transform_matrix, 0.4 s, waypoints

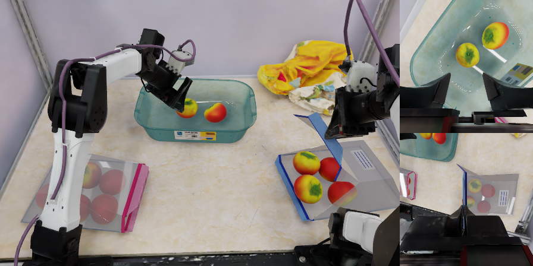R 198 -294 223, 61 26 -74, 13 -96 -23, 4. L 506 66 88, 38 -52 -77, -80 -60 1, 86. Camera -332 30 750, 72 -4 -69, -6 -100 0
right matrix: 0.778 0.133 0.614 0.198 -0.044 -0.963 0.264 -0.294 0.627 -0.233 -0.743 0.223; gripper: 0.004
left matrix: 0.467 -0.797 0.382 0.506 -0.608 -0.604 -0.516 0.066 0.642 0.009 -0.767 0.088; gripper: 0.086

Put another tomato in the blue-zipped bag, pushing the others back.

right matrix: 0.778 0.133 0.614 0.198 -0.044 -0.964 0.264 -0.295 0.627 -0.232 -0.744 0.223; gripper: 0.000
left matrix: 0.493 -0.762 0.421 0.528 -0.574 -0.648 -0.501 0.036 0.654 0.005 -0.756 0.048; gripper: 0.087
